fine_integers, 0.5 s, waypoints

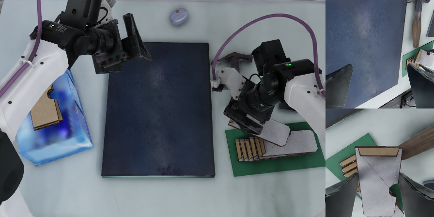R 311 -212 79, 8 30 -95, 91 -42 -5, 62. L 420 84 175, 42 -51 -75, 2 -82 57, 84. Camera -4 2 880, 39 1 -92, 2 -100 0
31114,-21153,7886,-24558,-15619,-3385,6165,42025,8393,17535,24929,1998,5354,8354

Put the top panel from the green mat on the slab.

39819,-11577,7936,-29613,-6187,-4867,4970,42044,8380,17552,24922,1990,5364,8354
